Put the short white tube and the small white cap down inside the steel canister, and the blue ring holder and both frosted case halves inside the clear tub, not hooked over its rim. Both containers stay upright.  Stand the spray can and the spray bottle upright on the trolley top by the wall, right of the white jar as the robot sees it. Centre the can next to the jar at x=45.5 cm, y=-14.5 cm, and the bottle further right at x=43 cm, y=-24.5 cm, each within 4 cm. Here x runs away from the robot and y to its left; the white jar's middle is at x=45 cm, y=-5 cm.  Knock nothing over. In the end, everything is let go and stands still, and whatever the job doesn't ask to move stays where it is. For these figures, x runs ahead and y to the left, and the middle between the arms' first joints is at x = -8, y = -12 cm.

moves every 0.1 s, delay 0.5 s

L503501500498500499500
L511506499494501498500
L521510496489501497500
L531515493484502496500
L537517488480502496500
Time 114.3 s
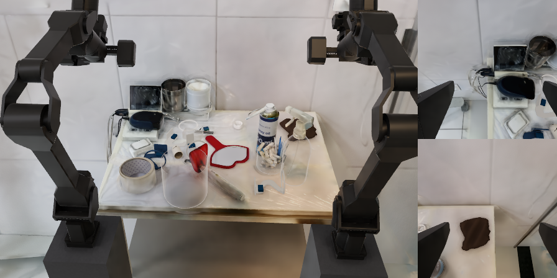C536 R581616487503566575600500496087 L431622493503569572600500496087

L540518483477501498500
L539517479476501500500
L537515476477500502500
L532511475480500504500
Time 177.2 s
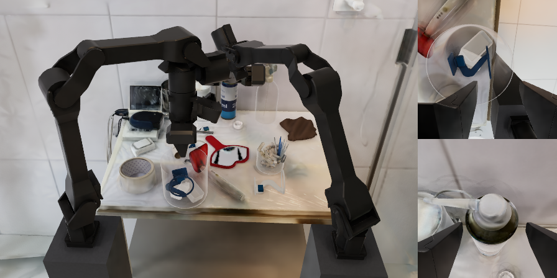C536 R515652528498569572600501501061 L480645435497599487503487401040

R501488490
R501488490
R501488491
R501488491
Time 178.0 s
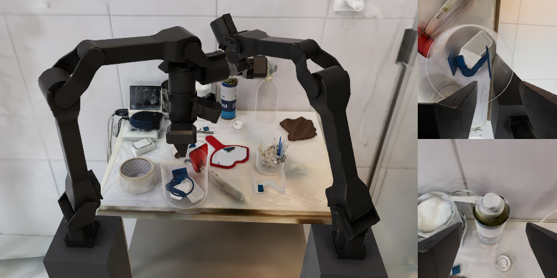C536 R515643521498569572600501501061 L480645435497599487503487401040

hold
hold
hold
R506497500
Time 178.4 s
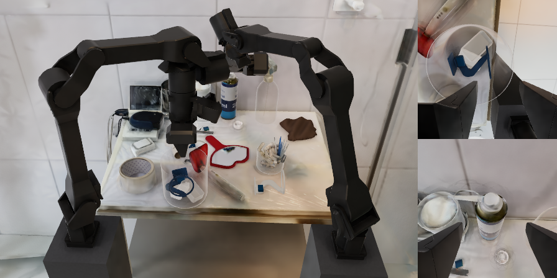C536 R515639518498569572600501501061 L480645435497599487503487401040

R524490499499501500500
R549480495498502499500
R570472488497503499500
R583468479498503499500
R589469467498503499500
R588471456498504499500
R580477447498504499500
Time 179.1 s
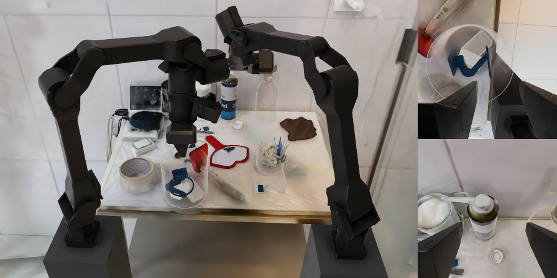C536 R524636518500570571600502499061 L480645435497599487503487401040

R568483443499503499500
R554489443500502500500
R539493449501502500500
R526496460
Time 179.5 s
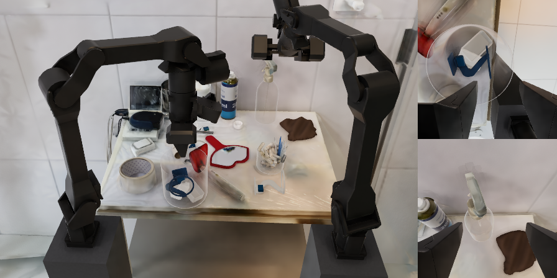C536 R559622505504572569600501493061 L480645435497599487503487401040

R514499476500501499500
R505500491
hold
hold
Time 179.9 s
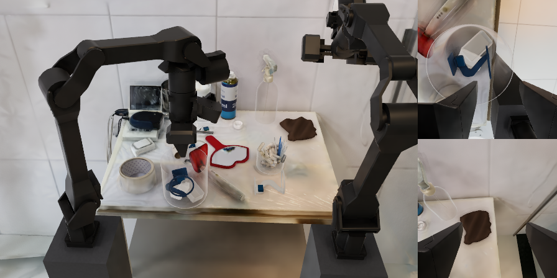C536 R582616483506572569599501490061 L480645435497599487503487401040

hold
hold
L503501504501498500500
L513504515503494498500
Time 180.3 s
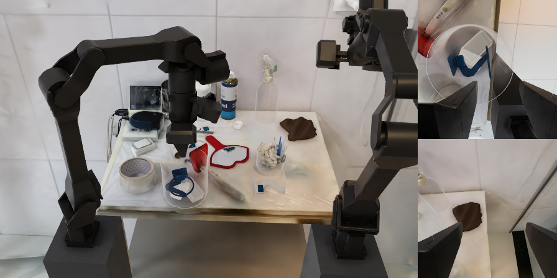C536 R585616477508572569599500489061 L480645435497599487503487401040

L526508530506489495500
L537513546509483493500
L544516559511478491500
L548518570513475489500
L549519579514473487500
L546520585514471485500
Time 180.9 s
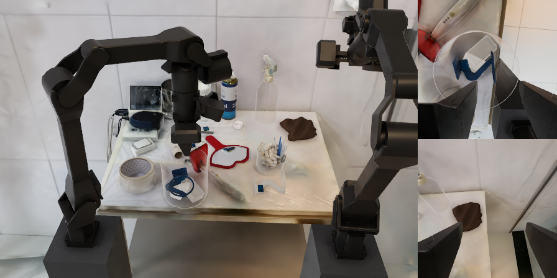C536 R585616477508572569599500489061 L485647440501600490510490401040

L539521586513470484500
L532520585512471484500
L525518579511473484500
L518515570510476485500
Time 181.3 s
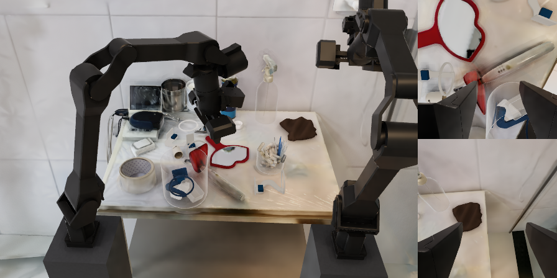C536 R585616477508572569599500489061 L504656465515598511542504409040

L511513558509480487500
L507510542507485490500
L503506525504491493500
L501502510501496497500
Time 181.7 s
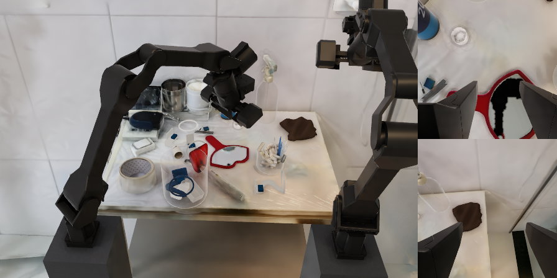C536 R585616477508572569599500489061 L518667498525590536575505434040

L500499503
hold
hold
hold
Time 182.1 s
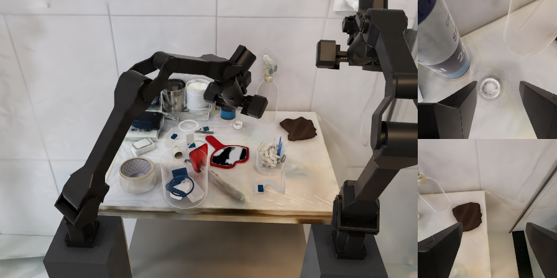C536 R585616477508572569599500489061 L522672515527582551588500453040

hold
hold
hold
hold
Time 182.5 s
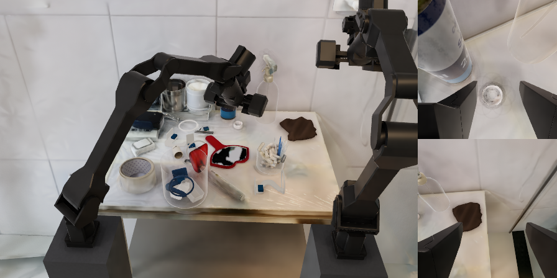C536 R585616477508572569599500489061 L522672516527582551588499453040

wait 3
L499506500
L497512501
L495515501
L497515500
L499516500
L500516500
L500516500
L500515500
L501509500500500500495
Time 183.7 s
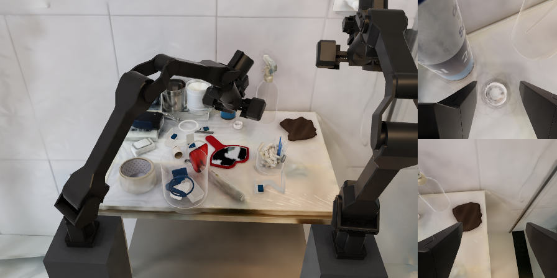C536 R585616477508572569599500489061 L521677516527582551589499454040

L500504500500500500495
L500500500500500500492
L499501500500500500492
L499500500500500500492
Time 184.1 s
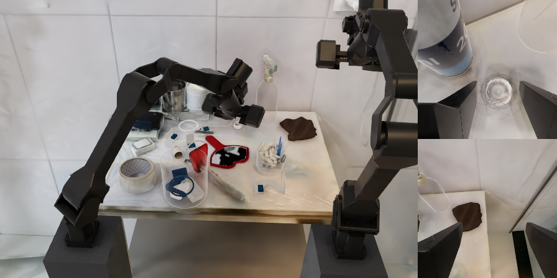C536 R585616477508572569599500489061 L521683516527582551589499454040

L500501499500500500492
L501499500500500500495
L500500500500500500492
L500500501500500500495
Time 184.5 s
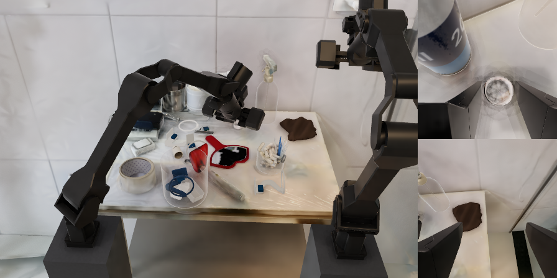C536 R585616477508572569599500489061 L521684516527582551589499454026

L499500500500500500495
L499500500500500500506
hold
L501494500
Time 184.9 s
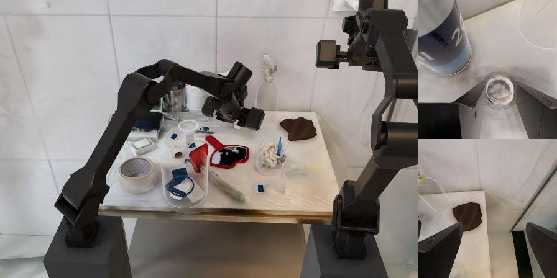C536 R585616477508572569599500489061 L521684516527582551589499454024

L500488500
L500483500
L500483500
L500484500
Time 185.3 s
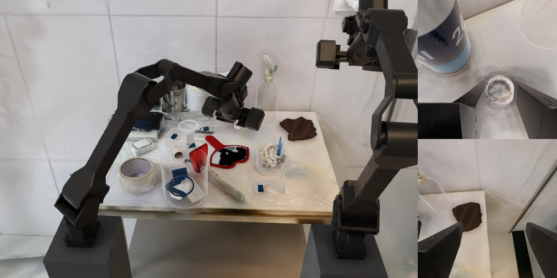C536 R585616477508572569599500489061 L521684516527582551589499454024

L499485500
L499485499
L500488500
L497488501
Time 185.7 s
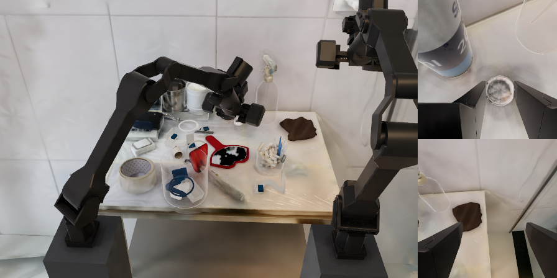C536 R585616477508572569599500489061 L521679516527582551589499454024

L494488502
L492487503
L492487502
L492486502
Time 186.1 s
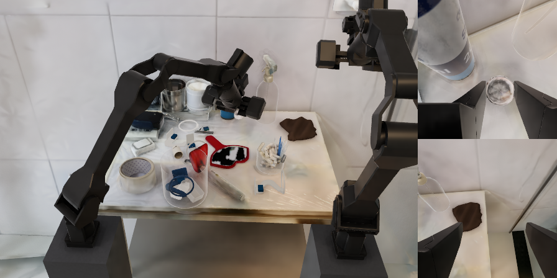C536 R585616477508572569599500489061 L521673516527582551589499454024

L492486502
L492487502
L492487502
L495492502
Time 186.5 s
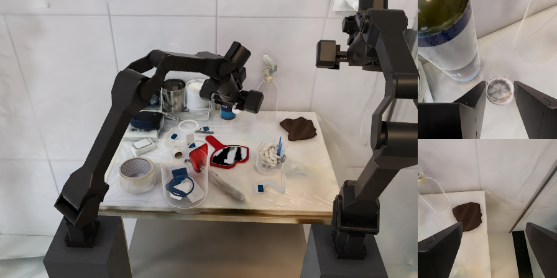C536 R585616477508572569599500489061 L518669517527582551589499454024

L495491502
L494489502
L493487502
L492487503
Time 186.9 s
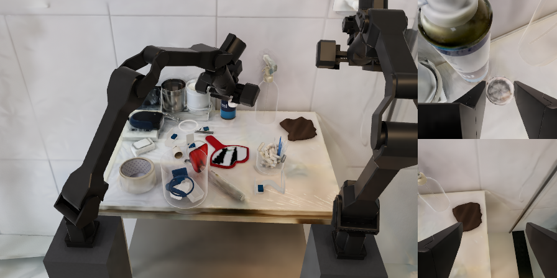C536 R585616477508572569599500489061 L515664518527582551589499454024

L492487502
L492487502
L493487502
L492486503
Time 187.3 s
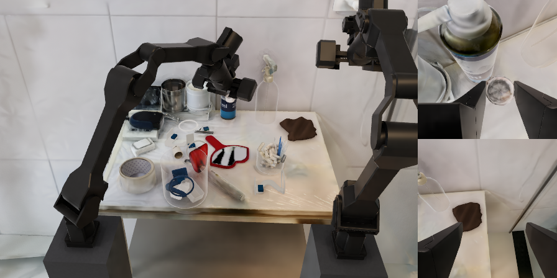C536 R585616477508572569599500489061 L513660518527582551589499454024

L495491501
L498496500
hold
hold
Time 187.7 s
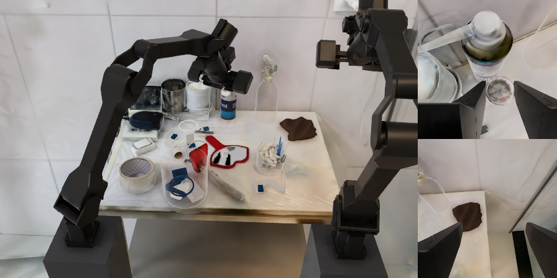C536 R585616477508572569599500489061 L510655519527582551589499454024

hold
hold
L475499512499492501500
L419497532498474501500
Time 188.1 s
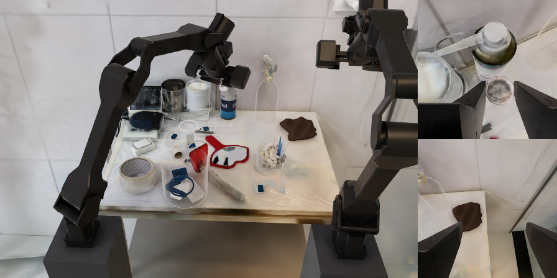C536 R585616477508572569599500489061 L509652520527582551589499454024

L373495541497460501500
L386495530497464500500
L447498510498483500500
L491499501
L503500499
hold
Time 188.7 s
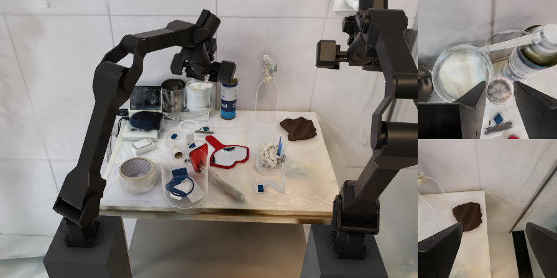C536 R585616477508572569599500489061 L482651529510583555598500482024

hold
hold
hold
hold
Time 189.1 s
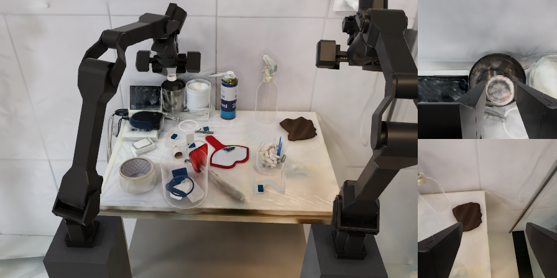C536 R585616477508572569599500489061 L470650532502584554600499497024

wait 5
L501505503
L500511505
L501515506
L501515506
L501514506
L500511504
L501511504
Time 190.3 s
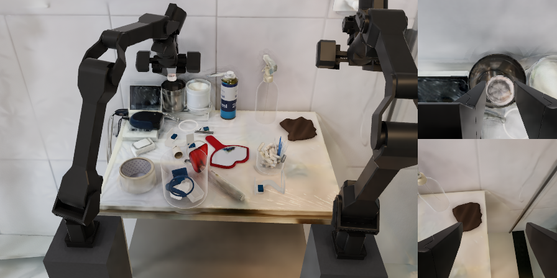C536 R585616477508572569599500489061 L470652533502584555600500497024

L501512505
L501514506
L501515506
L501515506
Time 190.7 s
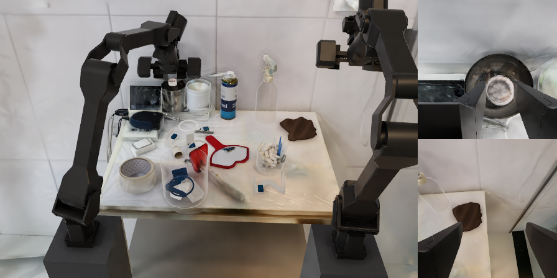C536 R585616477508572569599500489061 L470657535502584555600500497024

L501511504
L500504502500500500514
L500502500500500500507
L500502500
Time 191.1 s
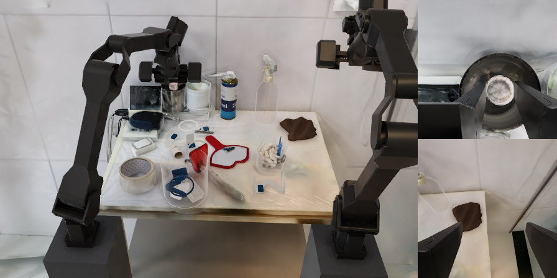C536 R585616477508572569599500489061 L470662537502584555600500497024

L499503499
L500503499
L500502499
L499502500
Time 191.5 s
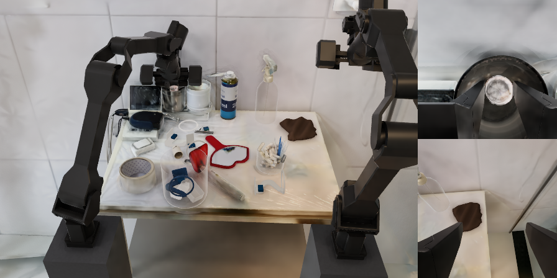C536 R585616477508572569599500489061 L471664538502583555600499497032

hold
L499496498
L499490495
L500485494
L500483495
L500481496
L500481496
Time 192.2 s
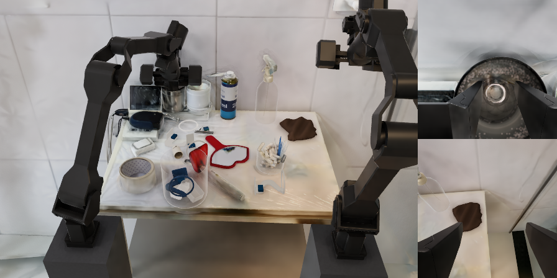C536 R585616477508572569599500489061 L470664538502583555600499497031

L500481496
L501484497
L501484497501500499505
L501484496501500499505
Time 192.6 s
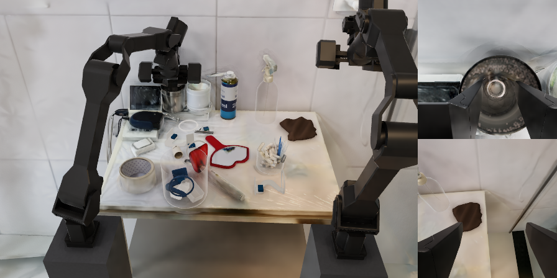C536 R585616477508572569599500489061 L470660535502584554600500497031

L500481496
L501481496
L500482496
L501488498
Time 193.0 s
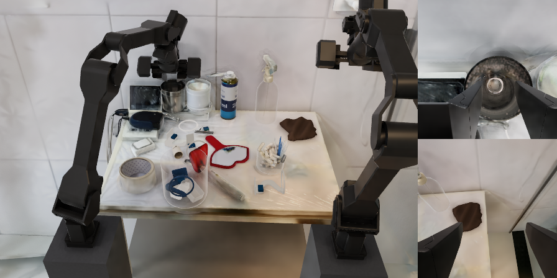C536 R585616477508572569599500489061 L470655533501584554600500497032

L501493500
L501496501
L500497501
L500496501
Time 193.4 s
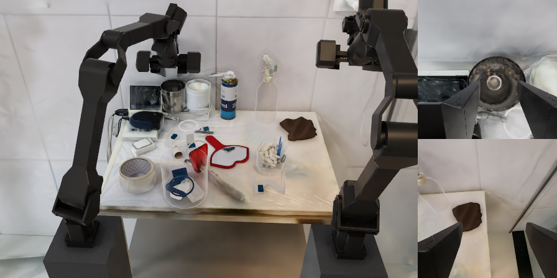C536 R585616477508572569599500489061 L470649531502584554600500497036

L501496500
L500498501
hold
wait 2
L503509490495500498500
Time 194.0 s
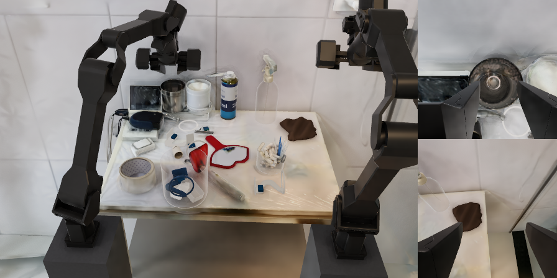C536 R585616477508572569599500489061 L470648531502584555600500497036

L508532465483498492500
L512555432468494486500
L513564405456489483500
L509555394452485485500
L505537404458484489500
L503519435472488494500
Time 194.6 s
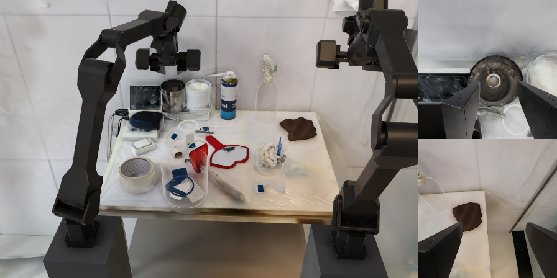C536 R585616477508572569599500489061 L471651526504588548600496498036

L501506473488494498500
L500501495
hold
hold
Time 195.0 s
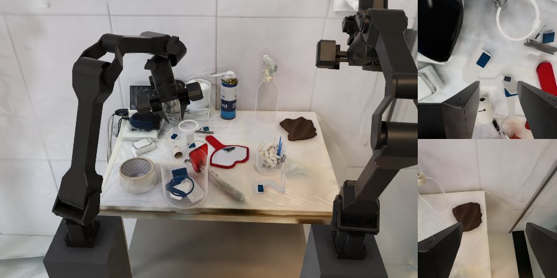C536 R585616477508572569599500489061 L475670486520598492595483526036

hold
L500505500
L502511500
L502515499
